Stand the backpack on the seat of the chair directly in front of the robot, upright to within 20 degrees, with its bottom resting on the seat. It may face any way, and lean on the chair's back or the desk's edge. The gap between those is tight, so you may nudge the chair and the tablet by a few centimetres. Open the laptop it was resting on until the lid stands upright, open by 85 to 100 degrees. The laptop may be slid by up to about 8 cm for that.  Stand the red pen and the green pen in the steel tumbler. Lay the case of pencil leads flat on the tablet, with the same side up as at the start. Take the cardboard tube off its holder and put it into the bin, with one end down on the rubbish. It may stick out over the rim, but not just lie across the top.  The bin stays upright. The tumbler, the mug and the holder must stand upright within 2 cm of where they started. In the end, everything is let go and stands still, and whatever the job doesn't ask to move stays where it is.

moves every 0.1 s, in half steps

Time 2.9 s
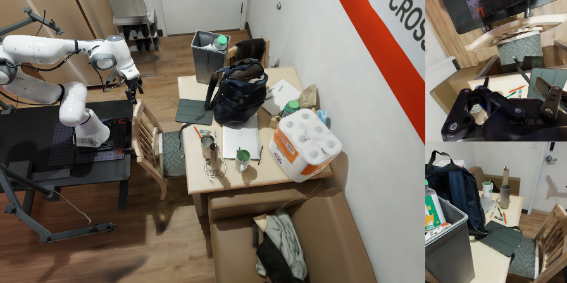C562 R399791465513595473520525595088e276708455

R515512507502504496500
R527526512501508494500
R548544520502514490500
R562558523501520487500
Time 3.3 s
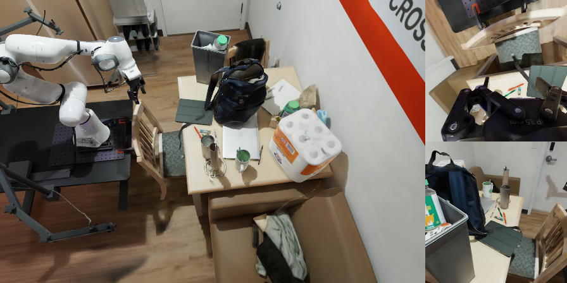C562 R403794467515595473524523595088e279707456

R571568523500524485500
R559554516500520489500
R560554514499520488500
R566552514498520486500
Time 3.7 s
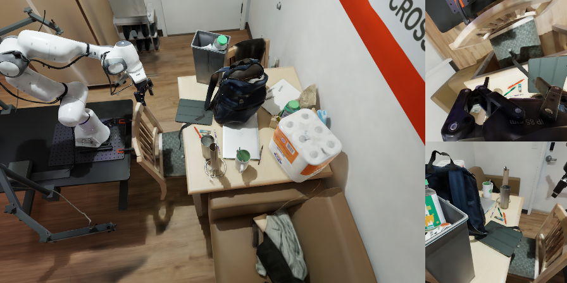C562 R411803471519595473534519592088e289702460

R575556518497522483500
R563544515497518488500
R566548514499518488500
R573550513499520487500
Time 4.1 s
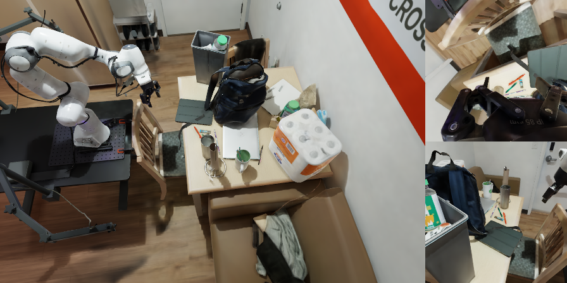C562 R418810473523593470543518588088e300699464

R581558515498522484500
R567546513499518488500
R569552513500518489490
R574554511499520487490
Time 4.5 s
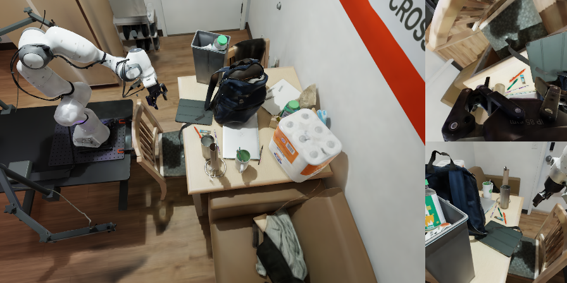C562 R427818474526591467552516584082e313698466

R584562509498522484492
R568552511501518487500
R570556510505518489490
R575560505503520488490
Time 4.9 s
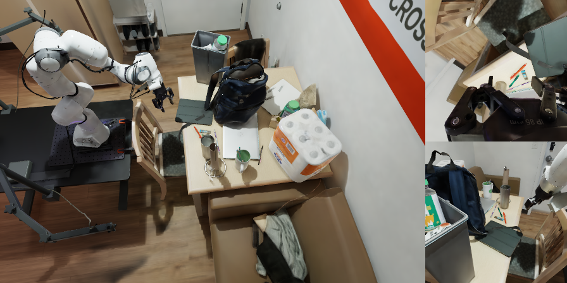C562 R435826474529588462560514579072e330698462

R581566501500522485492
R567556502502520490500
R569560503502520490488
R572562495499522488488
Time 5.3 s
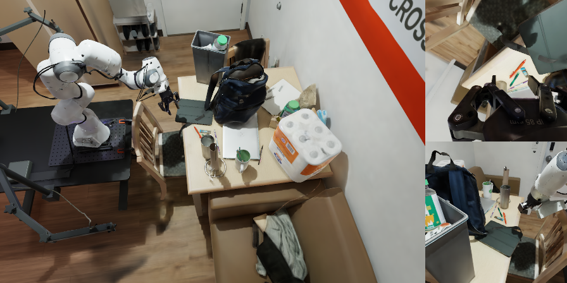C562 R443834474531586459568510573060e347701453

R579568490496524485491
R565558492497518488500
R566564495497518488488
R571564493495520487488
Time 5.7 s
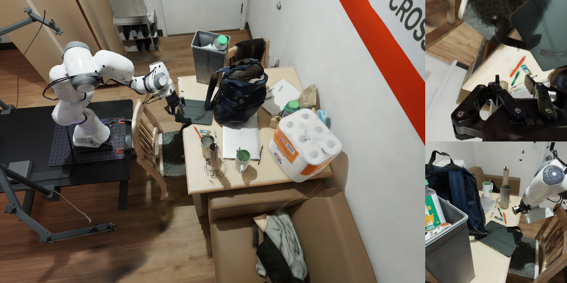C562 R451843472532583455575507566048e361709448

R577568489491522485491
R567556493494518489500
R567560493492518488489
R566558490492518488489
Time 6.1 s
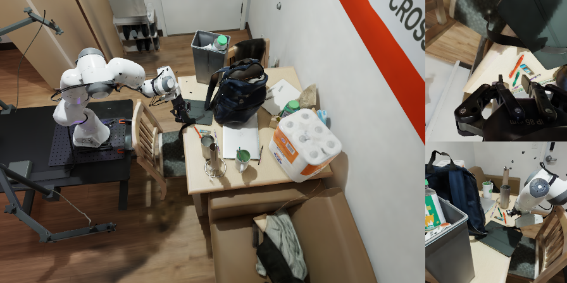C562 R458852471532580450581505559037e372717447

R567554488491518487491
R561548490492516488500
R554542492492514488500
R547532493493512490494
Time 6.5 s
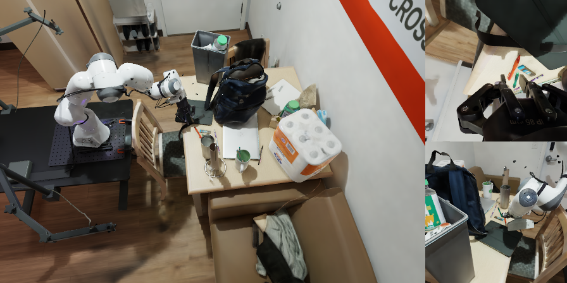C562 R465859469531578445585503552031e380725448

R541524492493508490494
R536518494493506492500
R532514492493506492500
R527512493494506493500
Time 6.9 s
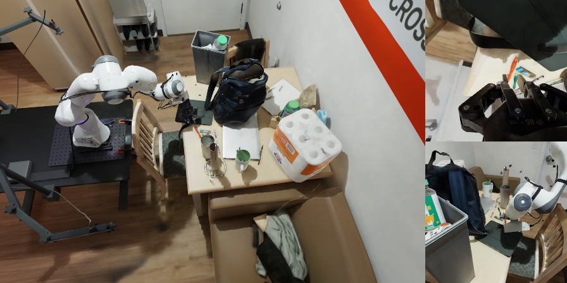C562 R468863469530576443587502550026e384729449

R527510493494506493500
R527510493494506493500
R523506493494504493500
R520502494494502493500
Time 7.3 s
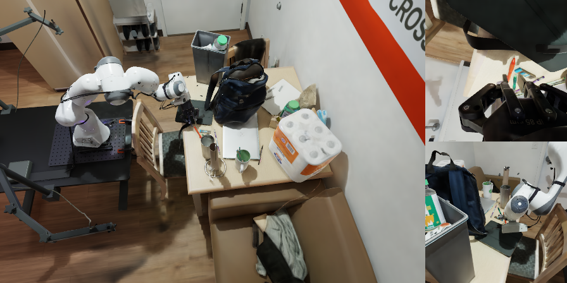C562 R470864469530576442588502548026e386732449

R516500494494502495500
R514496493495500496500
R513494495495500496500
R511494494495500496500
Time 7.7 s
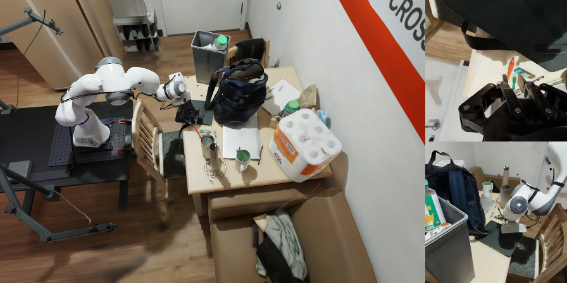C562 R471865468530575441588501547026e386732450

R511496496
R506498496
hold
hold
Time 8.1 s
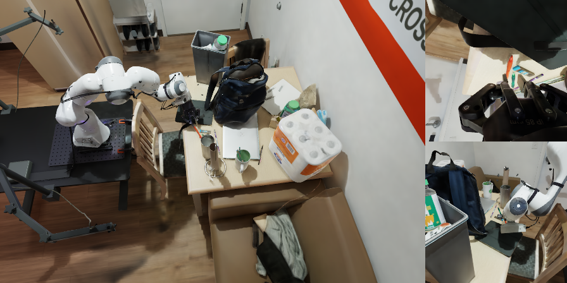C562 R472864468531574440588501547026e386733450

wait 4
R500508500
R500516500
R503528499
R503536497
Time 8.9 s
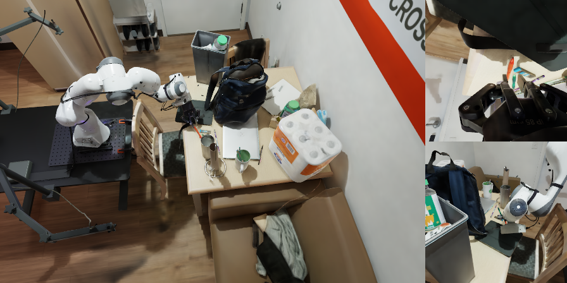C562 R472866467531574440588501547026e387734450

R504538500
R504534502
R505528504
R505522504
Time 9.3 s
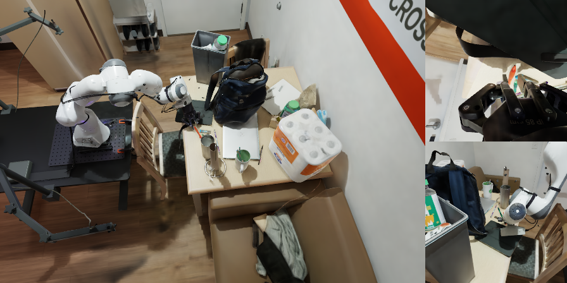C562 R472871467531573439588501547026e389737451

R505520504
R505518504
R505518504
R504516506
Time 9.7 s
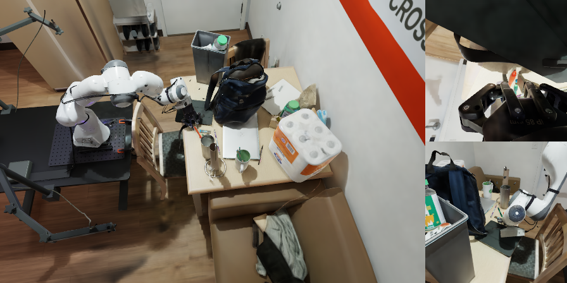C562 R472873467531573439588502547026e390739451

R502512505
R502508505
R502506505
R502506505
R502506505
R502506505
R500506504
R500506504
R498506504
R499506502
R499506502
R499506502
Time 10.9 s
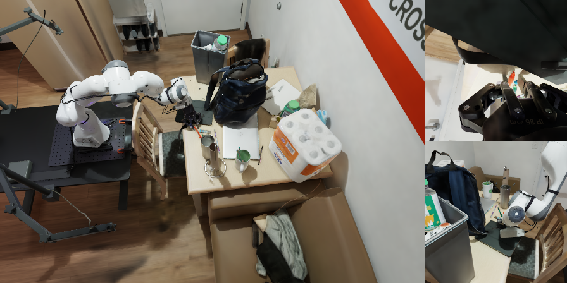C562 R472874467531573439588501547026e390739451

R499506502
R499506502502498501474
R499506502502498501474
R497502503502498501477
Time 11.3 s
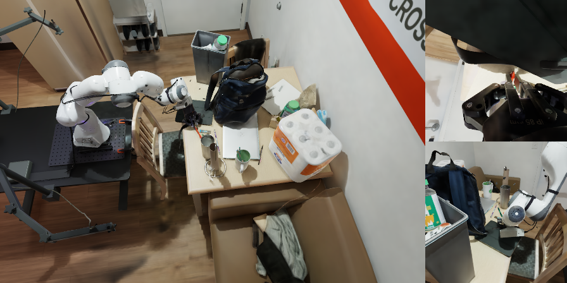C562 R473874467532573440588501547011e390739451

R495502502502500501487
R494502499502500501491
R494502499502500501491
R494502499502500501491
R494502499
R494502499
R494502499
R494502499
R494502499
R494502499
R494502499
R494502499
R494502499
R494502499
R494502499
R494502499
R494502499
R494502499
R494502499
R494502499
R494502499
R494490499
R494478499
R494450499502498501491
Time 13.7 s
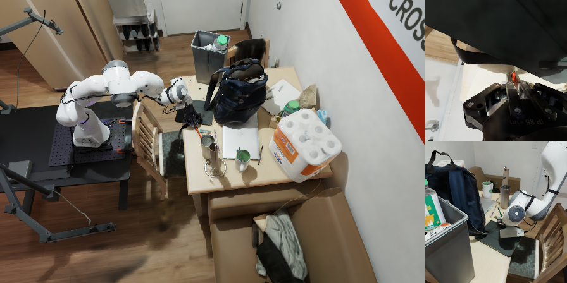C562 R473874468532574441588500548010e390739451

R495422498504496502491
R493404486506486507491
R489394475508476510491
R482394463512466517491
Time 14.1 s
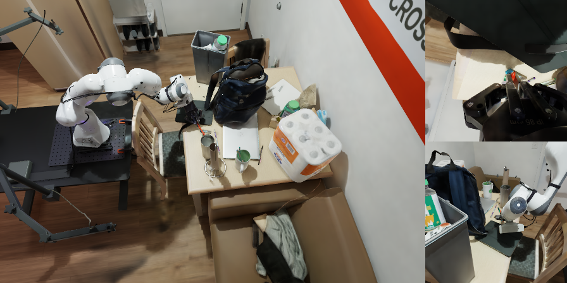C562 R477866469537577447584497555010e386733449

R476400456513460519491
R473406453513456524491
R470410454512454523491
R471412458511452525491
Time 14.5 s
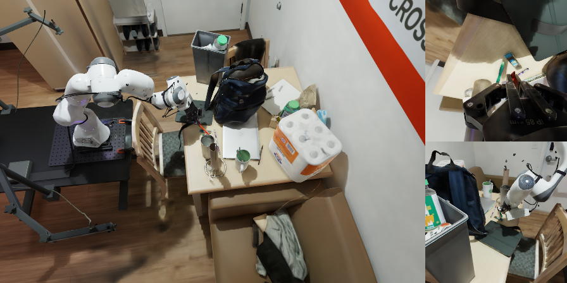C562 R479855464541584464570497572010e378724440

R473414464509450524491
R474414464508450526491
R476416465506450527491
R476420465506450527491
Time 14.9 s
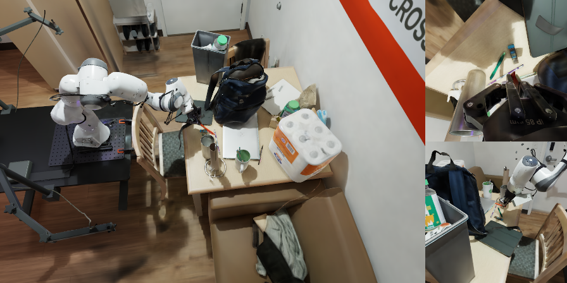C562 R480845460538590480550498586010e371718433

R477422468506448527491
R476426470503448528491
R476428470503448528491
R476430470499448530491
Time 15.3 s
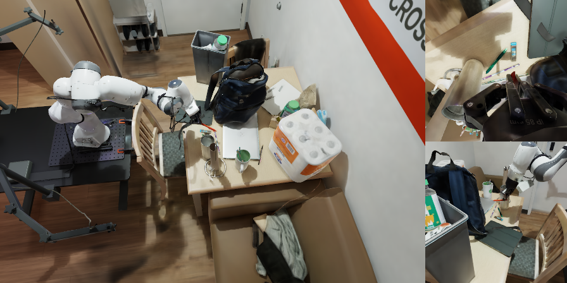C562 R481835455531595493528498596010e365716427

R480428471499448532491
R483428475499446532491
R488430479500446533491
R489434482500446533491
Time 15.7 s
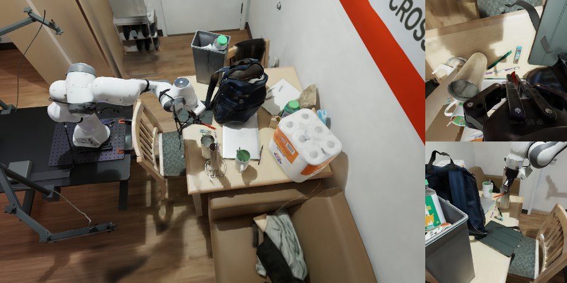C562 R481825450520598497504502600010e363716423

R490434482502446534491
R491434485501446536491
R493432486501446536491
R495430487500446535491
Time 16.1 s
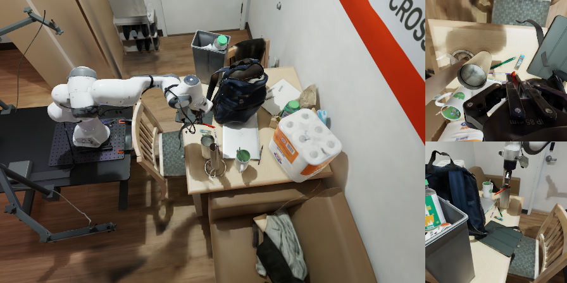C562 R482817444507600497479505598010e365719421

R495428491500444535491
R494426493498444534491
R494424493496446533491
R497424488492446532491
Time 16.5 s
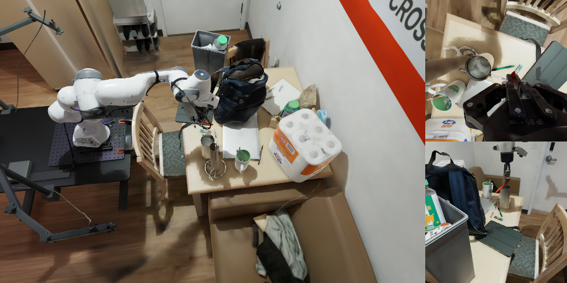C562 R482808442494600493455503589010e371723422

R500426480490446531491
R501430474487446529491
R502432470486446527491
R504440467484446526491
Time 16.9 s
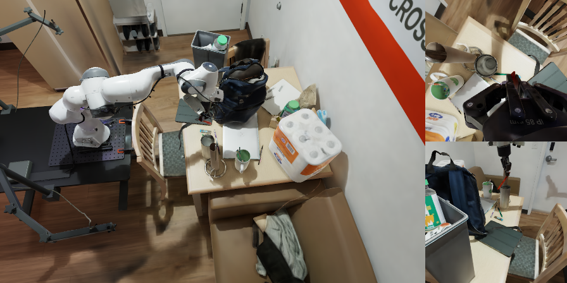C562 R484799438486598483434504575010e377726427

R505444460484446526491
R505452456482446525491
R504460451482448525491
R507470446480448524491
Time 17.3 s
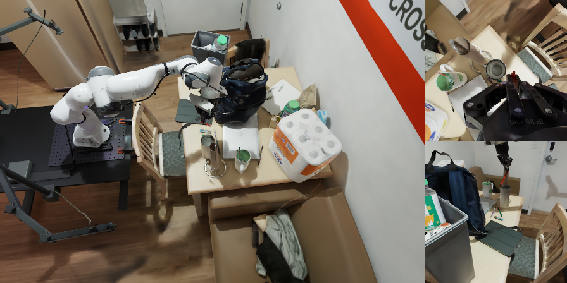C562 R487795431484594469417505555010e381729432

R506478443479452521491
R499482458485462518491
R495484463488468517491
R495482467489472515491
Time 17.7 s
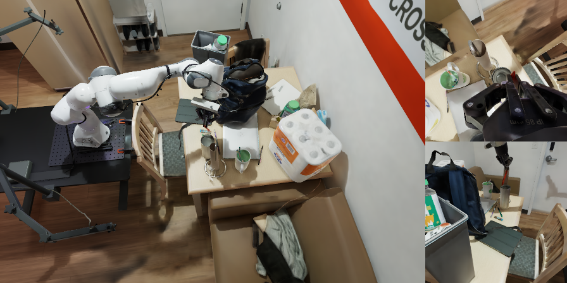C562 R489795424486590458408503539010e382731433

R495482467488472512491
R494484473489476510491
R494486480491478509491
R491488481491480509491
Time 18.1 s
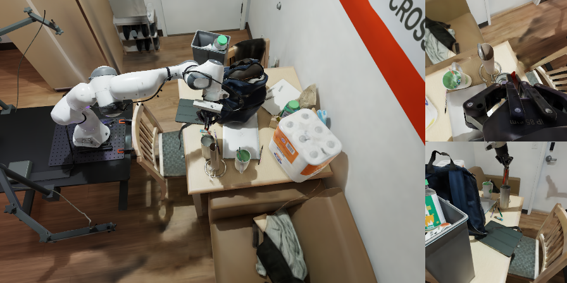C562 R491795421488587453405503530010e383731433

R489486480490480508491
R490486478490480508491
R487484481490482507491
R482482485492486507491
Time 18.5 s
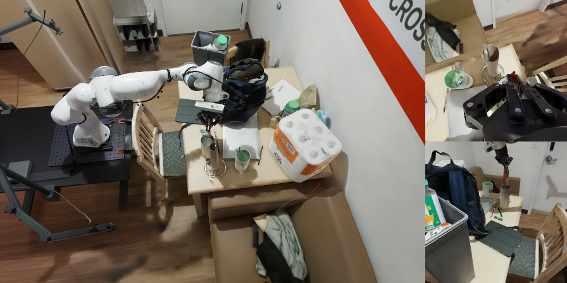C562 R493796419490586449403503524010e383731433

R479480488495490506491
R476478489497494507491
R476478489497494507491
R476476489498494505491
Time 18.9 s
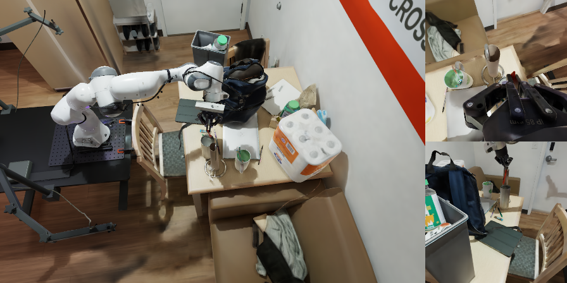C562 R493796418490585449402502521010e382731433

R477478492496496505491
R480484495
R485492500
R489500504
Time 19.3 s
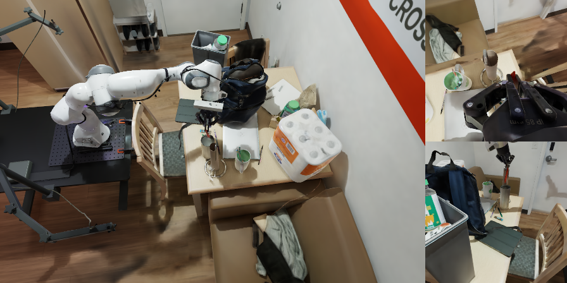C562 R490793417490584446402501519010e380728433

R494504504
R498504505
R500504504
R500502504
R502502505
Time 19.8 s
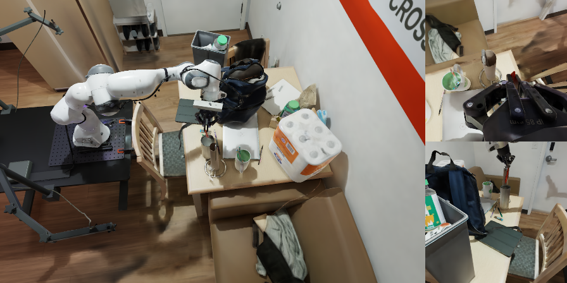C562 R490793417490584446402501519010e380728433

R503502503
R503500503
hold
hold
hold
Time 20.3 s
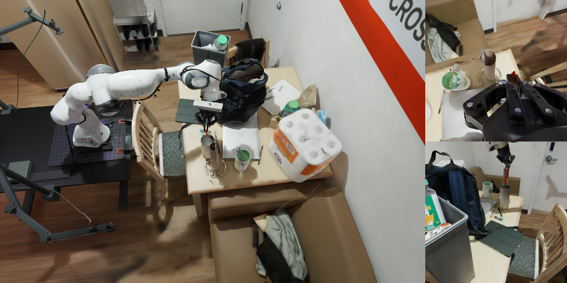C562 R489793417490584447402500520010e380728433

hold
R504502502
R504502502
R503504503
R503504503
R503520503
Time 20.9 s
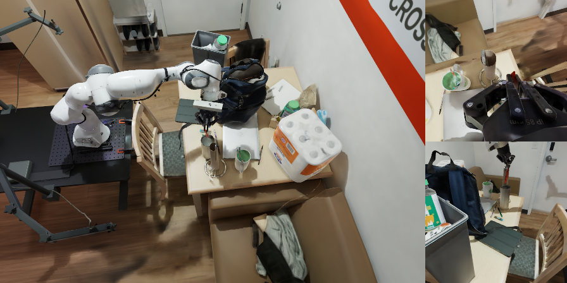C562 R490793417490584447402500520010e380728433

R502534505
R504562506
R505584509
R506586507
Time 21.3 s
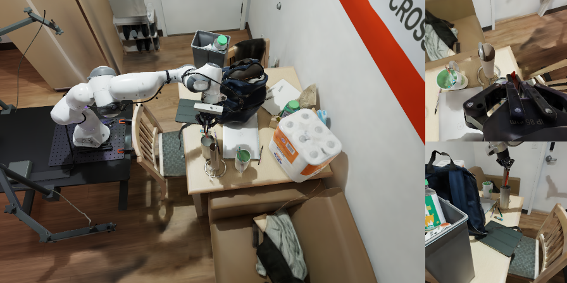C562 R489801418488585449402499521010e382730432

R505592504
R506592501
R506582501495498496491
R507582499494496495491
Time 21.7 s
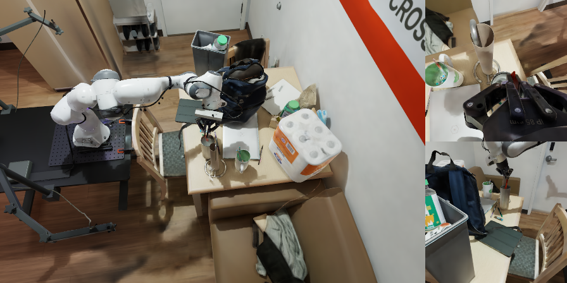C562 R489814420487586450402497522010e384734431

R507578499494496495491
R508572497492496494491
R510556493492496494491
R510546492492494494491
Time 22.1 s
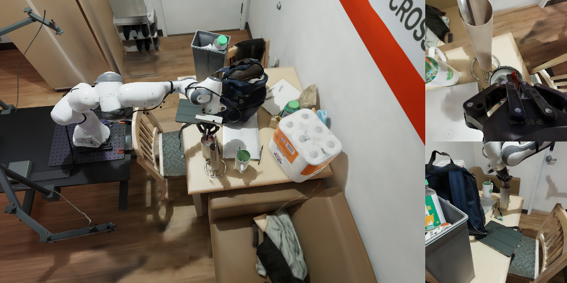C562 R489825421486586451403497522010e386737430

R510538492492494494491
R509532491492494494491
R509528491492496494491
R509526491492496494491
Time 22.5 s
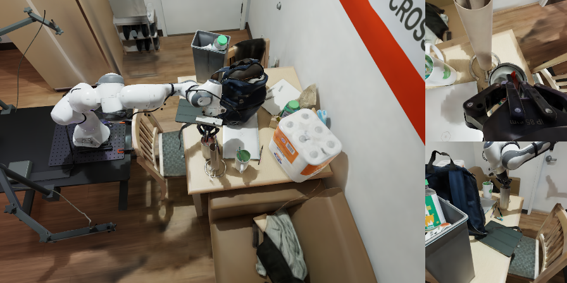C562 R489830421486586451403497522010e387739430

R509522491492494494491
R510520492492494494491
R509520491492494494491
R509520491492494494491
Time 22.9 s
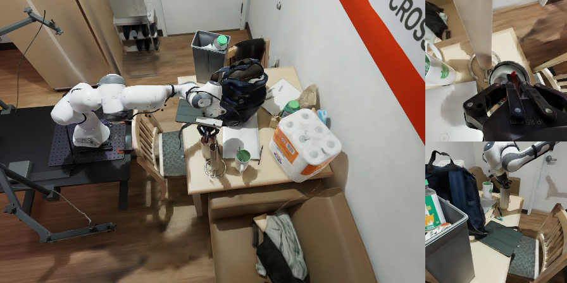C562 R489832421486586451403497522010e387740430

R509516491492494494491
R509510491492494494491
R509506491492494494491
R509502491492494494491
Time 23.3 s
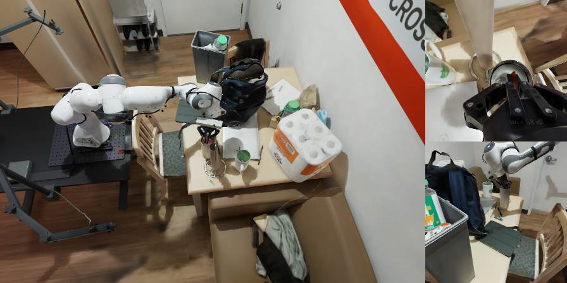C562 R490834421488586450402498521010e387740430

R505502494493496497514
R501498494495498498511
R500496496496498498511
R499494497
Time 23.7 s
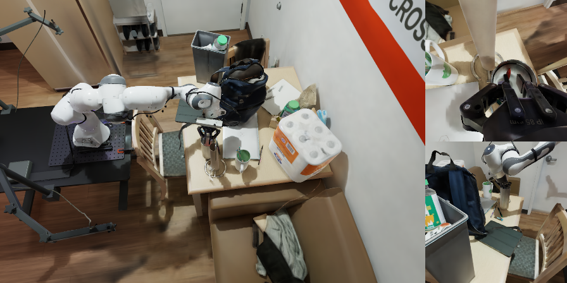C562 R491835420489585448402500520021e387740430

R497492497
R496492498
R496494498
hold
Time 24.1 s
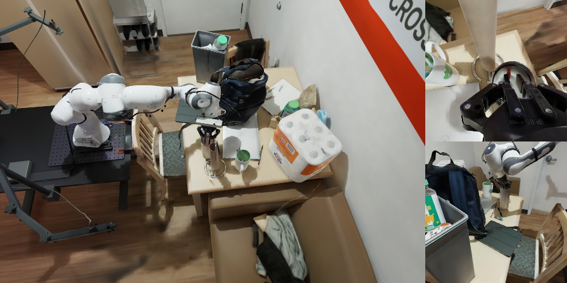C562 R491834420490584447402501519020e387740430

hold
hold
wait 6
R500484504
R501466507
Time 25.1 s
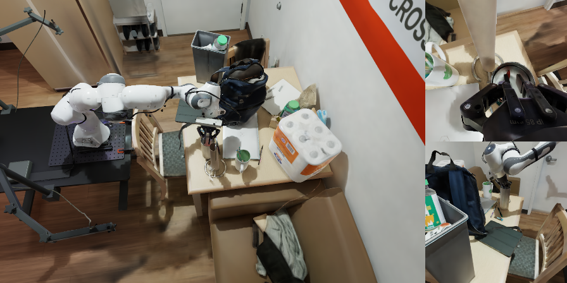C562 R491833420490584447402501519020e387739430

R501424518504504500500
R498388528506506501500
R494366548515514500500
R492358562524520500500
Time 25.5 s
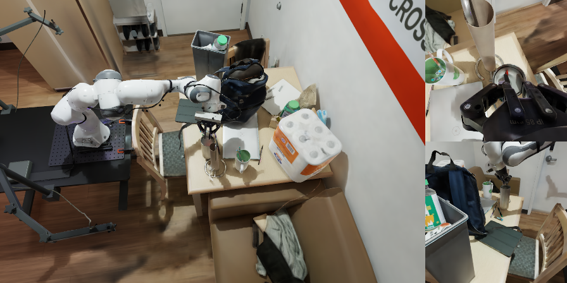C562 R491820423490586450403503525020e384734432

R489364574532526497500
R489372578536530494500
R490380581538532493500
R488384580539534491500
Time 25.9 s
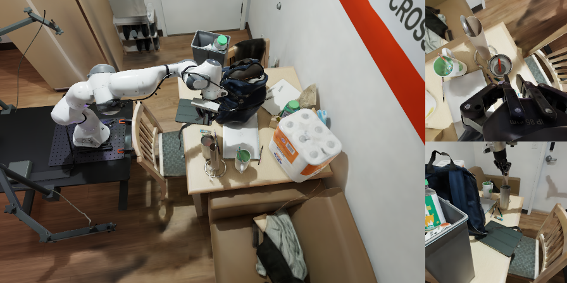C562 R490800435490594467408503539020e381728435

R488386580538536489500
R486384579539536487500
R487386578537536486500
R490386577538534484500
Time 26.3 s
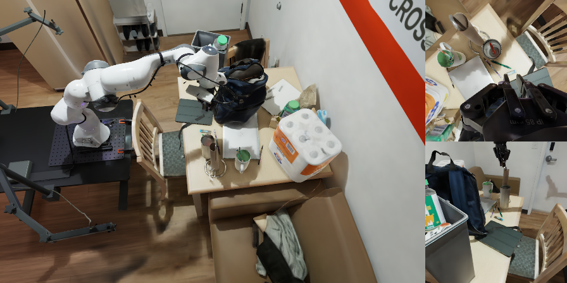C562 R490783447495599486417503555020e377723436

R496394577534534483500
R506400579535534481500
R518412581532534477500
R527420580532534477500
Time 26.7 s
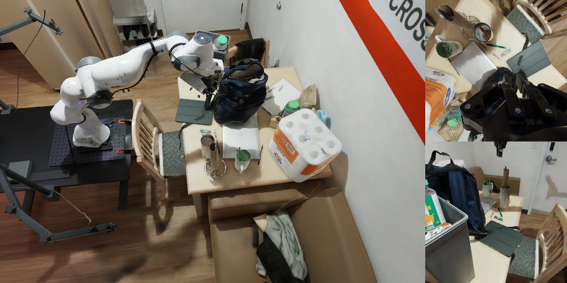C562 R491768459505600502428503570020e372719436

R535434577529532476508
R539444575526532477508
R527462556521524483505
R532472556519522482504
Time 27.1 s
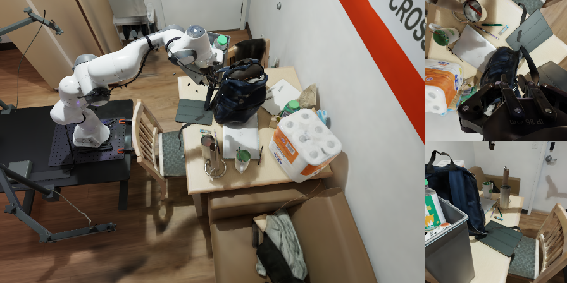C562 R498759470519597512441502580029e370717438

R540474557518524480500
R536478551516520483500
R541482556515520482505
R550484560515522481505
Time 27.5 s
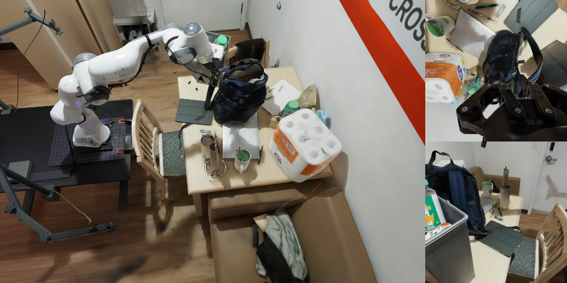C562 R505756478532593517451501587036e370716439

R551488558513520482500
R558494557511522481507
R568498555509522480507
R571502552507522479505
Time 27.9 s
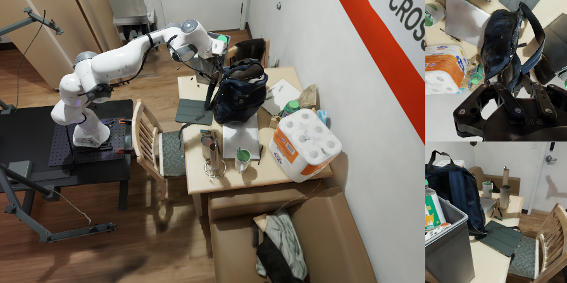C562 R513754488543588519461499592045e371717441

R578504555506522476506
R582506557506524476506
R582506557506522476506
R583504555505522478506
